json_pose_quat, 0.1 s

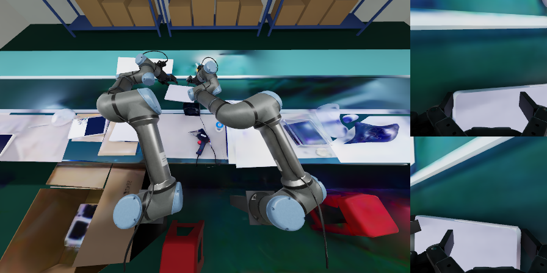R 881 118 24, 36 47 -81, -9 -85 -53, 88. L 912 288 19, 25 -45 -86, -19 -89 41, 88. Camera 67 0 771, 42 1 -91, 1 -100 -1
{"right": {"position": [0.881, 0.118, 0.024], "rotation": [0.262, -0.947, 0.093, -0.163], "gripper": 0.088}, "left": {"position": [0.912, 0.288, 0.019], "rotation": [0.225, 0.961, -0.062, 0.145], "gripper": 0.088}}

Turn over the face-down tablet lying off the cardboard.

{"right": {"position": [0.880, 0.119, 0.033], "rotation": [0.263, -0.946, 0.093, -0.164]}, "left": {"position": [0.912, 0.286, 0.025], "rotation": [0.226, 0.961, -0.062, 0.145]}}
